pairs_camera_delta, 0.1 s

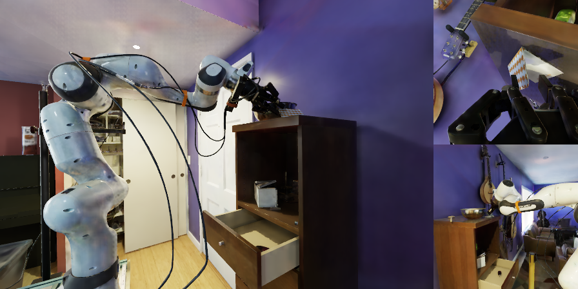R 239 -137 660, 83 56 -8, -25 50 83, 32. Camera 511, -1 -100 0

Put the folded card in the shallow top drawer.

position x=+4 y=+1 z=-1 rotation rx=+0.3 ry=-0.4 rz=-0.5 grip=-1
